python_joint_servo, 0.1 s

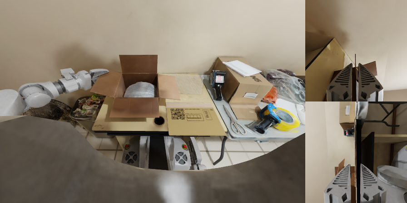R joints -142 -20 -28 -105 104 31 50, 10 -169 7, 100 0 -2, -2 0 -100, 36. L joints 90 42 -22 -89 -114 54 2, 359 314 185, 81 -55 -20, -1 -35 94, 22. Base. Head 0 45. Camera -240 24 550, 70 1 -71, 1 -100 0
right.servo_j([-2.474, -0.341, -0.484, -1.841, 1.818, 0.538, 0.868])
right.gripper.move(0.036)
left.servo_j([1.571, 0.738, -0.377, -1.557, -1.989, 0.948, 0.037])
left.gripper.move(0.022)
base.move(0.000, 0.000, 0.000)
head.move(0.000, 0.791)

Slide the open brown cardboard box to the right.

left.servo_j([1.571, 0.743, -0.382, -1.554, -1.989, 0.950, 0.036])
left.gripper.move(0.039)
head.move(0.000, 0.790)
